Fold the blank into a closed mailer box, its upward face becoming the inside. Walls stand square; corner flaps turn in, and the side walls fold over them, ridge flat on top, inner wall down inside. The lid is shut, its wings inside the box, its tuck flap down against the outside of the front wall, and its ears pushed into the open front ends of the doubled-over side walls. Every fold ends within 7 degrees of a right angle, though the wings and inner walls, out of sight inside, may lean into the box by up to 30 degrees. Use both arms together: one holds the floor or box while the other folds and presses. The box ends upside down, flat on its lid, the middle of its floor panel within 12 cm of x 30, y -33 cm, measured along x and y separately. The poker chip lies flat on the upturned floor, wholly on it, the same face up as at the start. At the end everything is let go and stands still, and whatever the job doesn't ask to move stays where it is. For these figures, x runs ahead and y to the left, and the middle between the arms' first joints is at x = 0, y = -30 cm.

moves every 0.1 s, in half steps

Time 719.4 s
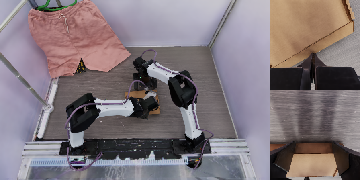C561 R519732387500597525600498509085 L517730343522587544589501454000

R499500504 L495516525
R499500504 L495516525504496501500
R499500504 L495516525504494501500
R499500504 L495516525504494501500
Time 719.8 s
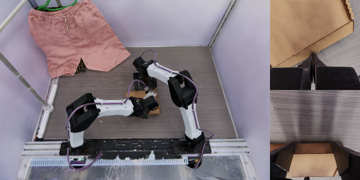C561 R519732387500597525600498509085 L517730343522587543589500454000

R499500504 L495516525506494501500
R499500504 L495516525506494501500
R499500504 L495516525506494501500
L495516525506494501500
R499500504 L495516525506494501500
L495516525507494503500
L495516525506494501500
R499498504 L495516525506494501500
R498500502 L495516525506494501500
L493516526507494503500
L495516525506494501500
L495516525506494501500
L495516525506494501500
L492516524507494503500
L492516524505494503500
L492516524505494503500
L492516524505494503500
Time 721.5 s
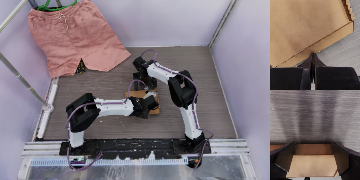C561 R519732387499597526600498509085 L517730344523587543589500454000

L492516522505494503500
L492514522507494503500
L492514522507494503500
L492514522507494503500
L495508515507494503500
L495502507507494503500
L498494502507494503500
L499486496507494503500
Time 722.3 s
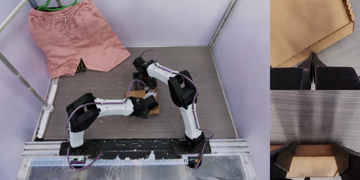C561 R519732387499597526600499509085 L517730344522587544589500454000

L497486486505494503500
L492484481505494503500
L490494471502494502500
L489502465
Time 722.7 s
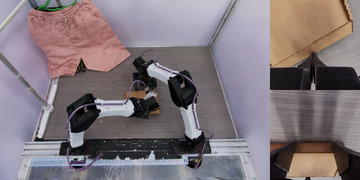C561 R519732387499597525600499509085 L518729343521586546589502455000

L488504468
L483510475
L482514483
L484514489
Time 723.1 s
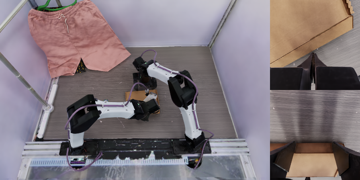C561 R519733387499597525600499509085 L517730341521587546589502455000

L486512491
L487512494
L486510501
L485510499
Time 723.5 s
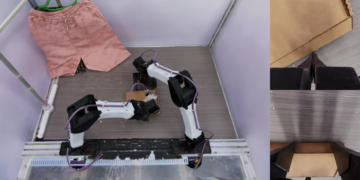C561 R519733387499597525600499509085 L518731341522586546589501455000

L483510495
L482512493
L482512491
L482512491
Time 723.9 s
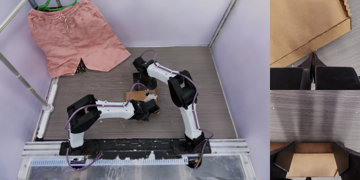C561 R519733387499597525600499509085 L518731341523586546589501455000

L480512492
L482510493
L489504496
L498496498
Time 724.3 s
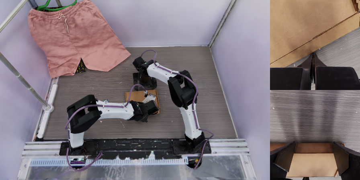C561 R519733387499597525600499509085 L516733340520587546590503456000

L500494500
L500494500
L500494500
L500494500
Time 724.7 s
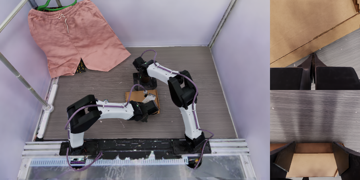C561 R519733387499597525600499509085 L516733341520586546590503456000

L500494500
L500496500
hold
hold
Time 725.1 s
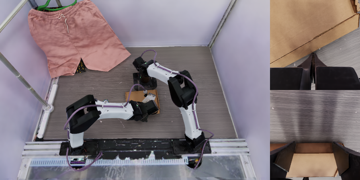C561 R519733387499597525600499509085 L516732341521586546590502456000

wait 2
L501500506
L502500512
L503500514
L503498518
L506498519
L506498521
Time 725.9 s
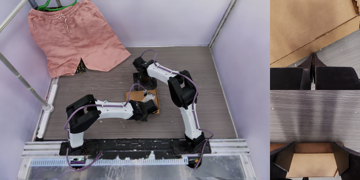C561 R519733387499597526600498509085 L516732341520586546590502457000

L507496523
L507496525
L507496527
L510494529
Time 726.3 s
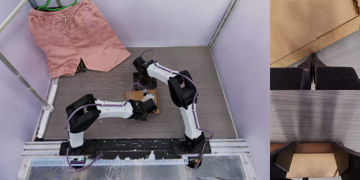C561 R519732388499596526600498509085 L515732342521587545590501457000

L510494529
L509494527
L511496524
L514496518
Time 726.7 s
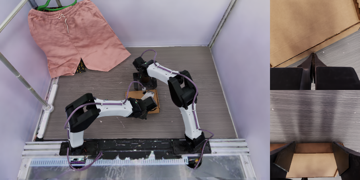C561 R519733387500597526600498509085 L515731344521586546591501458000

L514498511
L505506505
L498510500
L496508499
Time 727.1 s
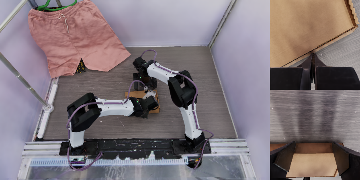C561 R519733387499597525600498509085 L517731345521586546590502456000

L498504500
hold
hold
hold
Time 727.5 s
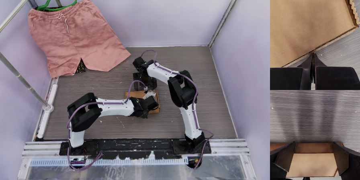C561 R519733387499597525600498509085 L517731345521586546590502456000

hold
hold
hold
hold
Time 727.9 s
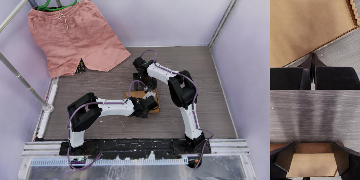C561 R519733387499597525600499509085 L517732346521586546590502456000

hold
L500500498509498496500
L498498498519498492500
L498498500528498488500
L496496499534500485500
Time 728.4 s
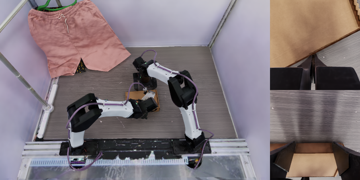C561 R519733387499597525600499509085 L516733346521583552590504457000

L499488506531500484500
L501488514528500484500
L501488514518500488500
L498490513515500491500
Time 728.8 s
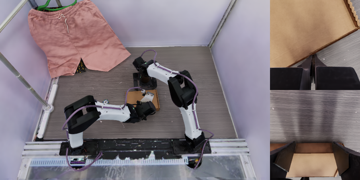C561 R519733387499597526600499509085 L516732347526576560590503457000

L498490511513500493500
L500490508511500494500
L497490507509500494500
L497490505509500494500
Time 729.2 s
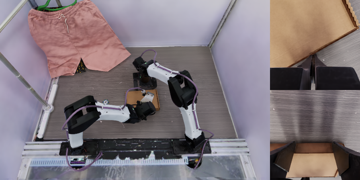C561 R519732387499597526600499509085 L516732348527575561590503457000

L497492505509500494500
L497490505509500494500
L496492503507500496500
L496492503507500496500
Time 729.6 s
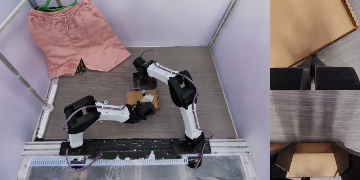C561 R519732388499596526600499509085 L517732348527574562590503456000

L494492503507500496500
L496492503507498496500
L496492503
L496492503
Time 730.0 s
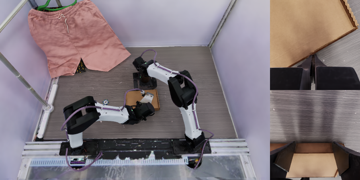C561 R519732388499596526600499509085 L516732348528572563590503456000

L496492503
L496492503
L498492502
L498496502
